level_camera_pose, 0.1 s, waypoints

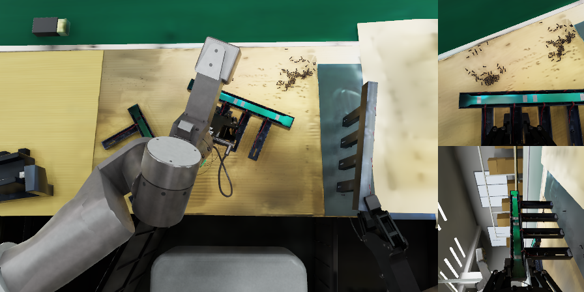R 193 510 6, -32 -2 95, -6 100 0, 23. L -31 565 167, 23 82 52, 92 -1 -39, 17. Camera 612, -6 98 19, 100 6 0
R548628251468498595494600500023 L492641292523582552592499461017

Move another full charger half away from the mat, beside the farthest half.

R541621254459510591521598498000 L482641293537582543576500434000
